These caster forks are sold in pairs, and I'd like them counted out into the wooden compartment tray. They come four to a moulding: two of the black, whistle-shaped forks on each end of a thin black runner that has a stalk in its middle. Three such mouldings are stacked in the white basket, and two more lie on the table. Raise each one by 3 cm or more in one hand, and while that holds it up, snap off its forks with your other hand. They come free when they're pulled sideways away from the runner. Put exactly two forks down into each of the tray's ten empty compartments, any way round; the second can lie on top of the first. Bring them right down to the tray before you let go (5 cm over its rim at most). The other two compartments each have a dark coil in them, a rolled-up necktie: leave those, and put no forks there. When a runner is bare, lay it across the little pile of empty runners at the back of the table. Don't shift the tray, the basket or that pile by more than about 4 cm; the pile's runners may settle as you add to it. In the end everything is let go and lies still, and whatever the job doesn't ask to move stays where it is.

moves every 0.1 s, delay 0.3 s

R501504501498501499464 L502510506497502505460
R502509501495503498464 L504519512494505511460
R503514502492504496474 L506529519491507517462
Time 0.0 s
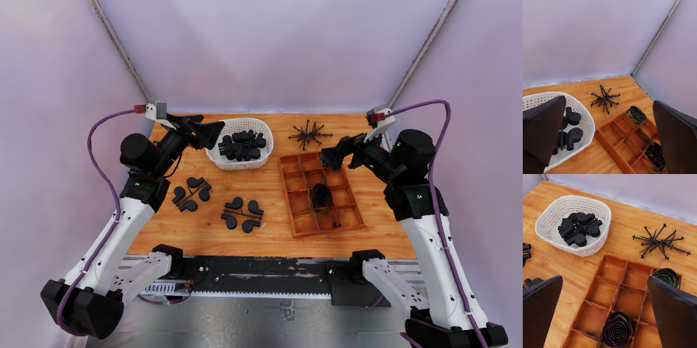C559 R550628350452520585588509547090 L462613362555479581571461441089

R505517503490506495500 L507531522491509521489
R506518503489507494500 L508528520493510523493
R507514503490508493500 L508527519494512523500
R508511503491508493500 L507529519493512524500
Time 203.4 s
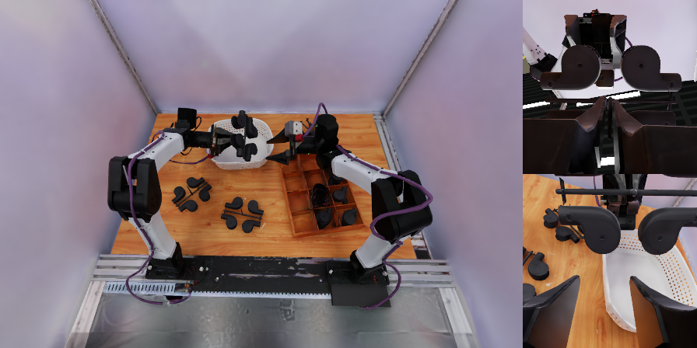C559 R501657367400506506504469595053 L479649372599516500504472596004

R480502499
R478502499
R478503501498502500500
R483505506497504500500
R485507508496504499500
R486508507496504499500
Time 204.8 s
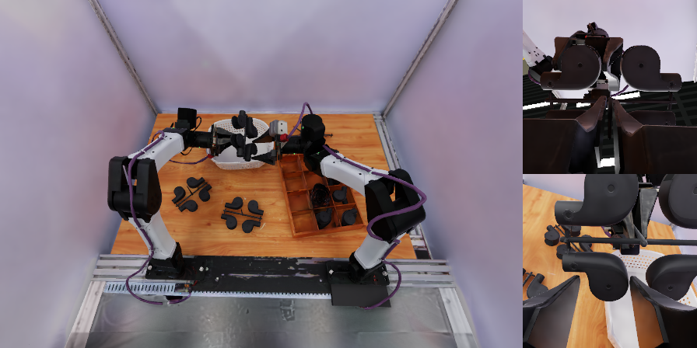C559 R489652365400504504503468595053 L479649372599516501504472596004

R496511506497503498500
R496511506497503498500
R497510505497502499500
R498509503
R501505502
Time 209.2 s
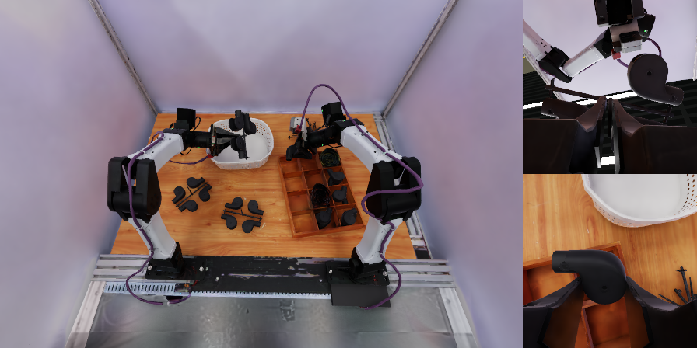C559 R528679380420558517511486598040 L479649372599515501503472596004

R538524502487505482490
R535523502487505483490
R530526500489504486490
R523527497490503489490
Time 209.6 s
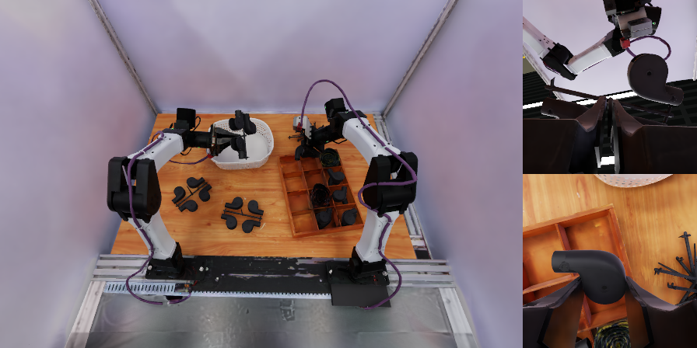C559 R537683384432571516514491599040 L479649372599515501503472596004

R517525496492502492490
R514522498493501494490
R512520498494501495490
R511518498495501496490
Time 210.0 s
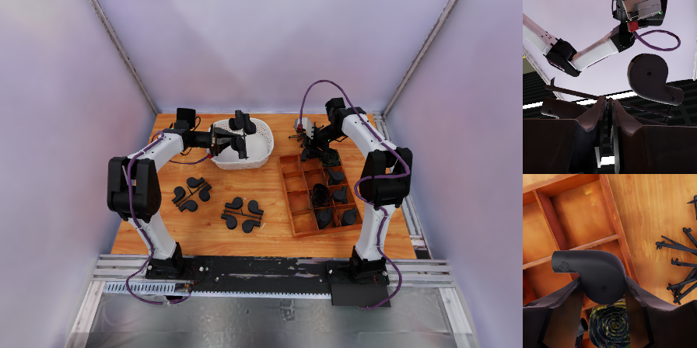C559 R544689385442580514517495598040 L479649372599515501503472596004

R510516498495501497490
R510516498495501497490
R510518499495501497490
R509519499495501497490
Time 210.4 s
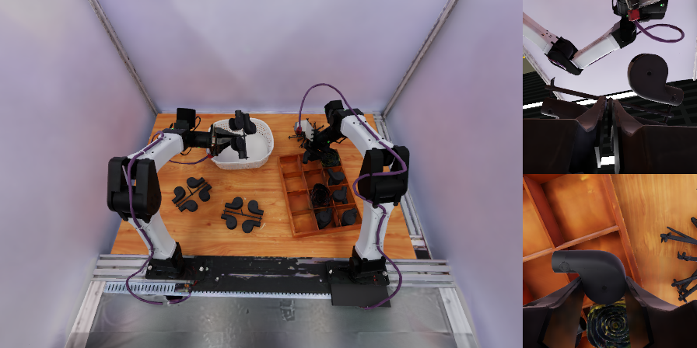C559 R546692385446583513518497598040 L479649372599515501503472596004

R507516498496501498490
R506512498496500499490
R505510498496500499490
R505510497496500499490
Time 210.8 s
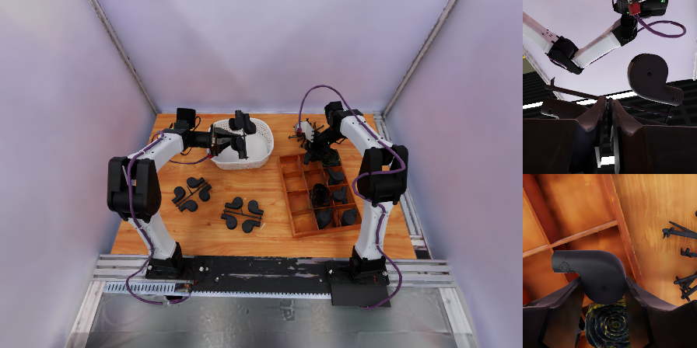C559 R548695386447584512519497598040 L479649372599515501503472596004

R505510497496500499490
R505509497496500500490
R504508497496500500490
R503504497497500500490
